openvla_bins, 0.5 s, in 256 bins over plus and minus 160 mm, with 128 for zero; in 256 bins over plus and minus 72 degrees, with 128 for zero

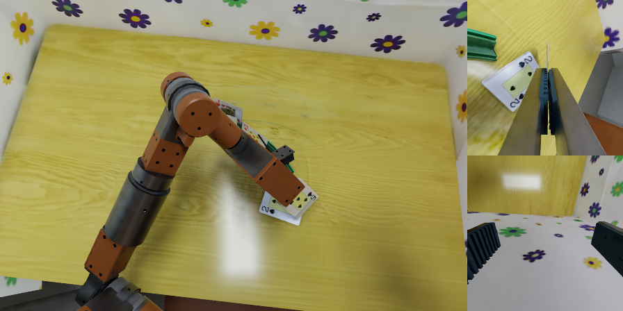R 426 -27 259, -3 0 100, -1 -100 0, 88. L 100 64 583, 58 50 64, 46 45 -77, 1. Camera 664, 1 -29 -96

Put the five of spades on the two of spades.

128 128 128 128 128 128 255 115 134 141 101 120 96 0
